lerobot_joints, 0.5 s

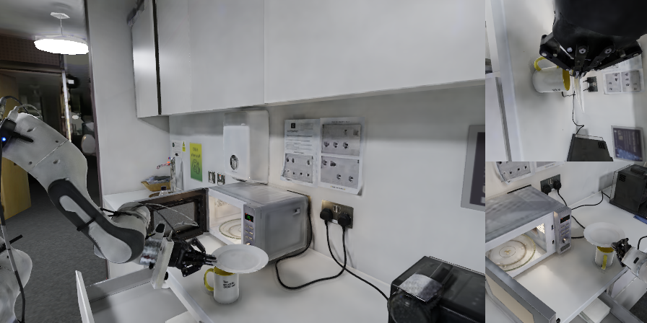R joints -31 -18 13 -156 -147 147 72, 479 -217 136, 74 -60 -31, 24 -19 95, 4. Camera -100 -763 561, 80 59 -13, 59 -81 0
{"j1.pos": -31.4, "j2.pos": -17.8, "j3.pos": 12.6, "j4.pos": -156.4, "j5.pos": -147.3, "j6.pos": 146.6, "j7.pos": 72.1, "grip.pos": 5}

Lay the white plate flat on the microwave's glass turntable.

{"j1.pos": -26.2, "j2.pos": -22.0, "j3.pos": 17.7, "j4.pos": -159.2, "j5.pos": -140.7, "j6.pos": 145.0, "j7.pos": 70.3, "grip.pos": 0}
